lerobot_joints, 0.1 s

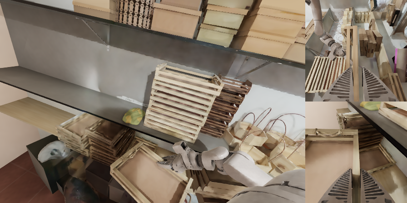R joints -105 -43 36 -129 33 -39 28, 390 -357 312, 61 31 -73, 46 -89 1, 22. L joints 44 44 61 -80 85 -28 52, 275 -89 291, 13 -99 3, 1 -3 -100, 26. Base. Head -29 31. Camera 61 -2 925, 74 -48 -46, -44 -87 20
{"right_j1.pos": -105.3, "right_j2.pos": -42.9, "right_j3.pos": 36.2, "right_j4.pos": -129.3, "right_j5.pos": 32.6, "right_j6.pos": -38.7, "right_j7.pos": 28.1, "right_grip.pos": 19, "left_j1.pos": 43.8, "left_j2.pos": 44.5, "left_j3.pos": 61.2, "left_j4.pos": -80.1, "left_j5.pos": 84.9, "left_j6.pos": -28.2, "left_j7.pos": 51.8, "left_grip.pos": 22, "forward.pos": 0.0, "left.pos": 0.0, "turn_left.pos": 0.0, "pan.pos": -28.9, "tilt.pos": 30.9}

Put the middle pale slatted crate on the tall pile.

{"right_j1.pos": -105.3, "right_j2.pos": -42.9, "right_j3.pos": 36.3, "right_j4.pos": -129.3, "right_j5.pos": 32.6, "right_j6.pos": -38.7, "right_j7.pos": 28.1, "right_grip.pos": 0, "left_j1.pos": 43.4, "left_j2.pos": 43.6, "left_j3.pos": 61.4, "left_j4.pos": -80.1, "left_j5.pos": 85.0, "left_j6.pos": -28.2, "left_j7.pos": 50.8, "left_grip.pos": 28, "forward.pos": 0.0, "left.pos": 0.0, "turn_left.pos": 0.0, "pan.pos": -28.9, "tilt.pos": 30.8}
